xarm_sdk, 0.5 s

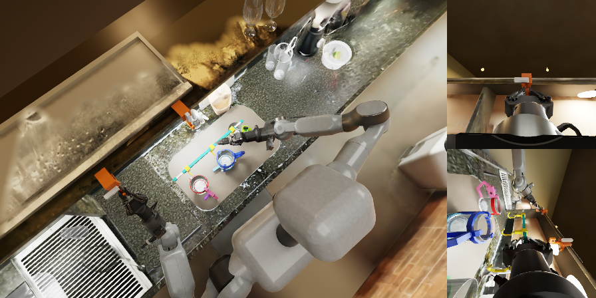R 423 -60 210, 44 90 1, 0 -1 100, 12. L 464 348 380, 76 6 65, 8 -100 0, 10. Camera 132 133 1272, 23 -18 -96, -62 -79 0
right.set_servo_cartesian([423.2, -60.5, 209.5, 89.3, -0.3, 154.2])
right.set_gripper_position(113)
left.set_servo_cartesian([464.3, 347.5, 379.8, 0.2, -49.4, -175.7])
left.set_gripper_position(95)

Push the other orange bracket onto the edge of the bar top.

right.set_servo_cartesian([423.2, -60.5, 209.6, 89.3, -0.3, 154.2])
right.set_gripper_position(0)
left.set_servo_cartesian([486.4, 350.1, 378.8, 0.0, -49.6, -175.7])
left.set_gripper_position(0)
